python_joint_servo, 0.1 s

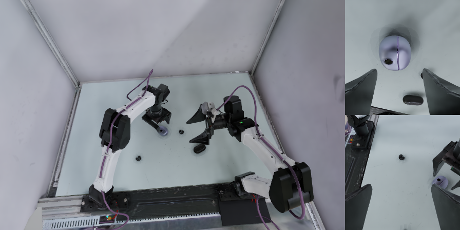R joints 14 65 45 -12 -75 -32, 212 -89 235, -2 99 -14, 100 2 0, 85. L joints -33 132 113 -70 -1 -79, 353 33 54, 2 0 -100, 72 -70 1, 65. Camera -186 2 956, 56 -3 -83, -7 -100 -2
right.servo_j([0.248, 1.139, 0.777, -0.209, -1.313, -0.550])
right.gripper.move(0.085)
left.servo_j([-0.584, 2.310, 1.974, -1.229, -0.016, -1.379])
left.gripper.move(0.065)

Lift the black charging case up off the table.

left.servo_j([-0.584, 2.294, 2.000, -1.285, -0.016, -1.377])
